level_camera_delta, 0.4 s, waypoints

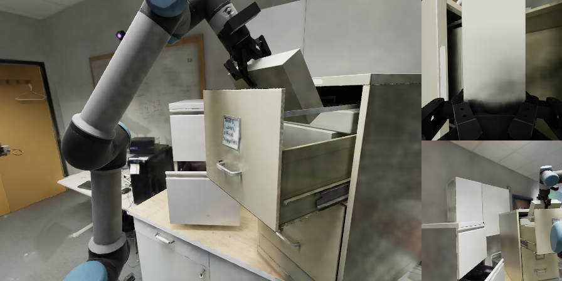R 141 -29 614, 56 83 2, -77 53 -37, 55. Camera 749, -1 24 97, 100 4 0

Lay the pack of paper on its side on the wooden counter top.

R394406570530502474460
